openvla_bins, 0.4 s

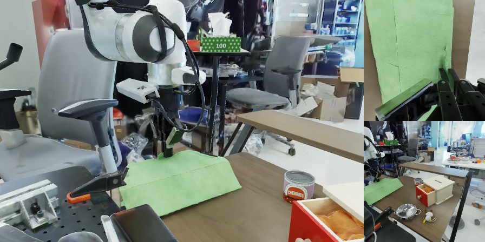R -37 75 758, -2 96 28, -56 -24 80, 9. Camera 371, 0 -96 -28

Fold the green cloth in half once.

123 153 136 129 127 127 0
